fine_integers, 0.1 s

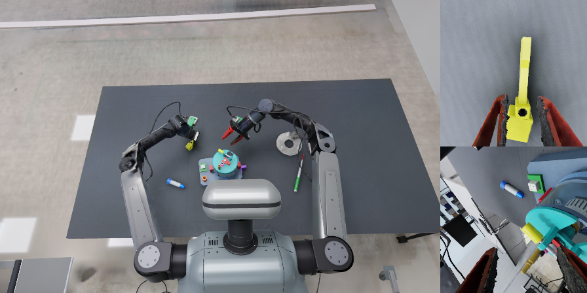R 477 15 217, -35 71 -62, -28 -71 -65, 43. L 580 201 61, 22 -11 -97, -40 -92 1, 24. Camera 23 44 1189, 40 1 -92, -3 -100 -2
47746,1459,21733,-22905,1564,5652,4323,57970,20126,6079,29914,-6201,3687,2350

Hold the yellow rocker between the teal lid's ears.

49428,684,21110,-22311,676,4691,4374,57973,20123,6080,29913,-6201,3689,2316
